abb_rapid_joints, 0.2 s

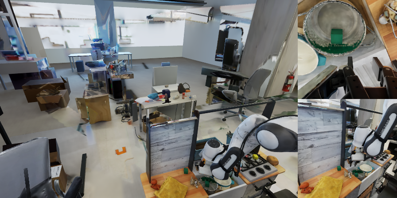R joints 9 60 -3 -102 -27 172 61, 632 88 42, 19 -7 -98, 45 89 2, 37. Camera 4 646 972, 89 -21 -41, -23 -97 0
MoveAbsJ [8.8,59.9,-2.8,-102.4,-27.2,171.6,60.9], vmax, fine, tool0;
g_MoveTo 37.1;

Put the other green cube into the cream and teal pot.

MoveAbsJ [19.6,58.6,-10.9,-105.4,-29.0,177.3,66.9], vmax, fine, tool0;
